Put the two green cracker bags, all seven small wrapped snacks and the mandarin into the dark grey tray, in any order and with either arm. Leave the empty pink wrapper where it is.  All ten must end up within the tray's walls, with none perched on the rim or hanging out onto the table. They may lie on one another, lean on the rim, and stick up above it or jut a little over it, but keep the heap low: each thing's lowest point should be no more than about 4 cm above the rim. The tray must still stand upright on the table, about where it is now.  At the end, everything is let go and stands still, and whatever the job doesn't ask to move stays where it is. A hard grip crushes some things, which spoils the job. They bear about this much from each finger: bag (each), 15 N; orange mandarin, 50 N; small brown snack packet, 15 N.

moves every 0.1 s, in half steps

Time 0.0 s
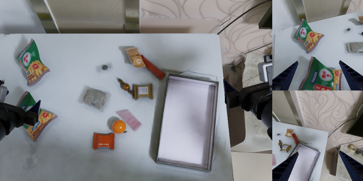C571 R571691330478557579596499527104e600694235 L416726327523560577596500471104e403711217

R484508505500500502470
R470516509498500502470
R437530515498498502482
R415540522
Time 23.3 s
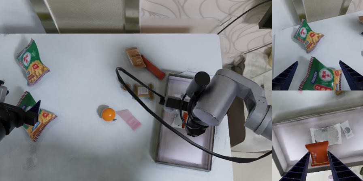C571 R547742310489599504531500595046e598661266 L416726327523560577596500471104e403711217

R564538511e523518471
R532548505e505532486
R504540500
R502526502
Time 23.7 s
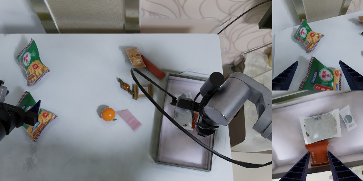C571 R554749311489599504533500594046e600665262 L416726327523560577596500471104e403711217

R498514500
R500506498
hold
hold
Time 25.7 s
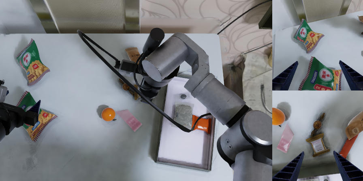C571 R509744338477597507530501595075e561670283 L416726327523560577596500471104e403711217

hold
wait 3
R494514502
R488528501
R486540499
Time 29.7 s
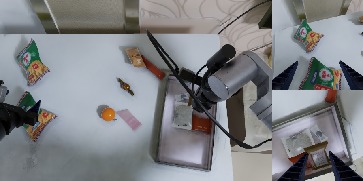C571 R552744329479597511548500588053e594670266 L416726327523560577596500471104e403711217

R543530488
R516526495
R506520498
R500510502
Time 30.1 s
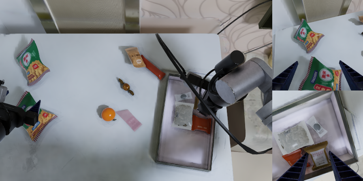C571 R555749327479597512549500587053e596671264 L416726327523560577596500471104e403711217

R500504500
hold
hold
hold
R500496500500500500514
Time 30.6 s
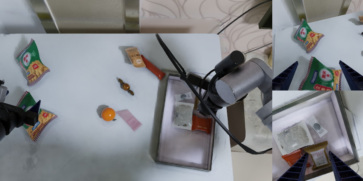C571 R555749327479597511549500587055e596671264 L416726327523560577596500471104e403711217

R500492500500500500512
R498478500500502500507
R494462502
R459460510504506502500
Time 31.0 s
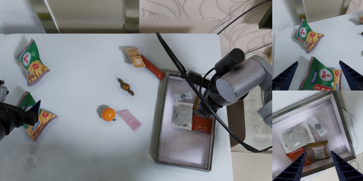C571 R555745327479597511550501587064e597670264 L416726327523560577596500471104e403711217

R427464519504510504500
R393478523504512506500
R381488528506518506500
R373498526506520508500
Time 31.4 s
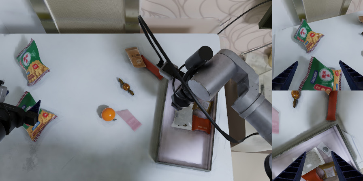C571 R536741332477596517560500580064e588672271 L416726327523560577596500471104e403711217

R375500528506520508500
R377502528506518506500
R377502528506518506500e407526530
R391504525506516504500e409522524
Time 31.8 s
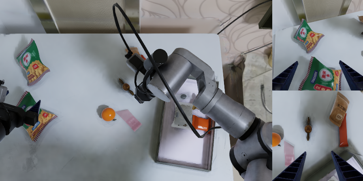C571 R510741338476594525571500571064e571676278 L416726327523560577596500471104e403711217

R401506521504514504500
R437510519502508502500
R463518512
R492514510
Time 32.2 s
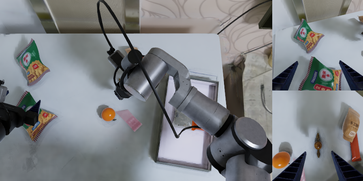C571 R495744341475593528575500566064e558678281 L416726327523560577596500471104e403711217

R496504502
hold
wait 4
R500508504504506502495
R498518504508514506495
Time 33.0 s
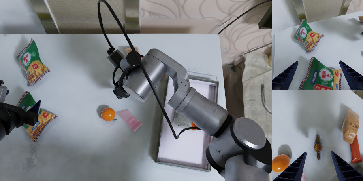C571 R494745342475592531578500563061e557679280 L416726327523560577596500471104e403711217

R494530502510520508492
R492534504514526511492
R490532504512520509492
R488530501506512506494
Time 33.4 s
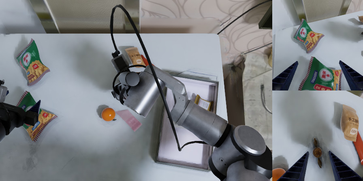C571 R493751344475587543587500550051e559685277 L416726327523560577596500471104e403711217

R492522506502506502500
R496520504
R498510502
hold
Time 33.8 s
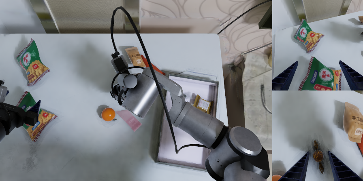C571 R493754345476587543587500549049e558686276 L416726327523560577596500471104e403711217

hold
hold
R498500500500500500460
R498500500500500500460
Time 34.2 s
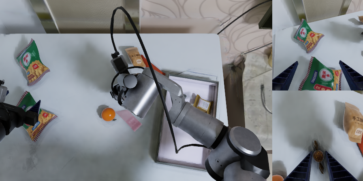C571 R492754345476587543587500549028e558686277 L416726327523560577596500471104e403711217

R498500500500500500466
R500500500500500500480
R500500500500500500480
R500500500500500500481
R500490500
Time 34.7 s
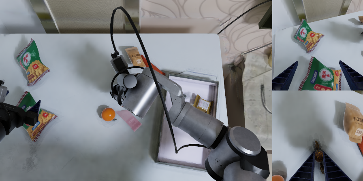C571 R492754345476587543587500549020e558686277 L416726327523560577596500471104e403711217

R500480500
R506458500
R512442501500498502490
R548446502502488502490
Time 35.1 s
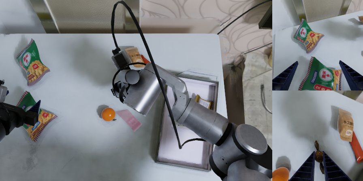C571 R495745344475587543586500551020e562683277 L416726327523560577596500471104e403711217

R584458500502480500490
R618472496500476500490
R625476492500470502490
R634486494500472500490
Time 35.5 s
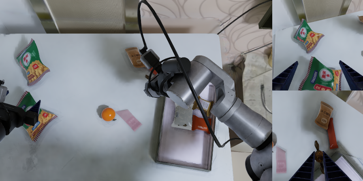C571 R518740343467587537573500568020e582679272 L416726327523560577596500471104e403711217

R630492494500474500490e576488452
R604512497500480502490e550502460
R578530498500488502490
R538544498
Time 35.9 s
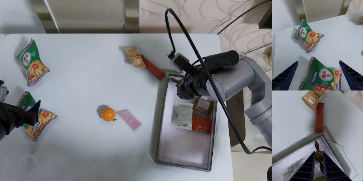C571 R537743343461587532563499578020e592678265 L416726327523560577596500471104e403711217

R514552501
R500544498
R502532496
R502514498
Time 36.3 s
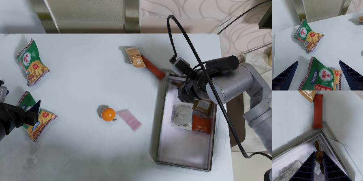C571 R538750343461586532563500577020e591681263 L416726327523560577596500471104e403711217

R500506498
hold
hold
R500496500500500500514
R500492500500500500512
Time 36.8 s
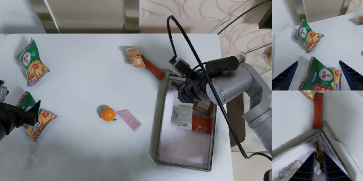C571 R538751342461587532563500577021e591681263 L416726327523560577596500471104e403711217

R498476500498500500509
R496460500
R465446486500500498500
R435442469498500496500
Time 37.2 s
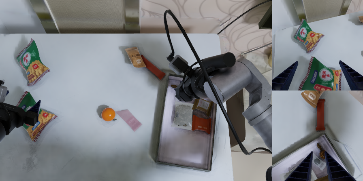C571 R534743340463588530564501576031e590678265 L416726327523560577596500471104e403711217

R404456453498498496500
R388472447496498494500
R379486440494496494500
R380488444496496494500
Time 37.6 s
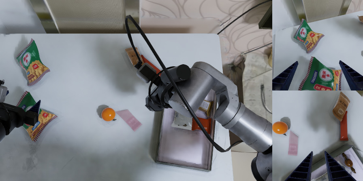C571 R511737329467590528565500576031e581679272 L416726327523560577596500471104e403711217

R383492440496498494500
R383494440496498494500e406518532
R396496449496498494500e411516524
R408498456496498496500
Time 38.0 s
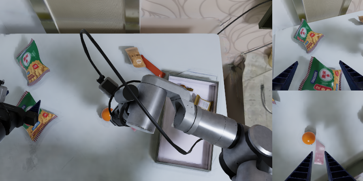C571 R491737319470592525564500577031e566682277 L416726327523560577596500471104e403711217

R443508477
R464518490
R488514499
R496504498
